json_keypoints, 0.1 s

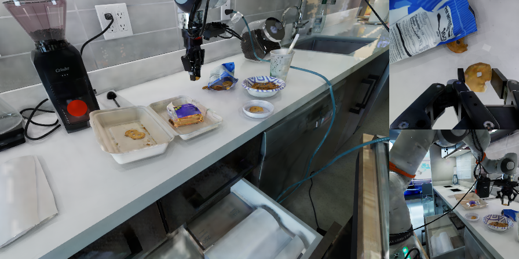R 688 -127 56, -1 1 -100, -12 99 1, 35. Camera 239 466 301, 52 -65 -56, -81 -58 -8
{"arm": {"points": [689.1, -127.9, 176.3, 691.7, -154.6, 56.1, 685.2, -99.7, 56.5]}}

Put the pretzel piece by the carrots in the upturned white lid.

{"arm": {"points": [640.1, -115.8, 179.0, 642.1, -125.9, 59.0, 638.4, -105.8, 59.0]}}
